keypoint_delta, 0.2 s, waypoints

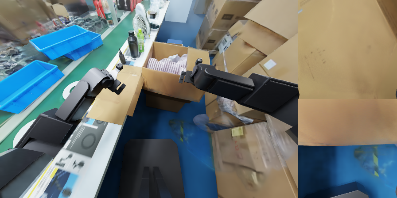R 259 408 357, 11 91 41, 96 0 -27, 99. L -199 392 336, 2 84 55, 79 32 -52, 99. Base. Camera 543, 0 87 50, 100 0 0

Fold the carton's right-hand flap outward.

R500500500500500500500500500 L500500500 B510499500
